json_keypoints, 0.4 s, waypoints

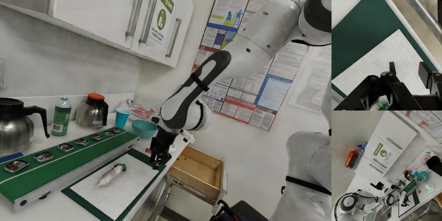R 450 89 56, 8 5 -100, -97 23 -7, 40. Camera 35 532 432, 69 -69 -23, -63 -72 29
{"arm": {"points": [440.5, 83.2, 175.5, 479.6, 82.5, 58.1, 421.3, 96.2, 54.0]}}

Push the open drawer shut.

{"arm": {"points": [351.8, -88.2, 173.8, 380.7, -78.6, 57.3, 370.1, -61.6, 57.8]}}
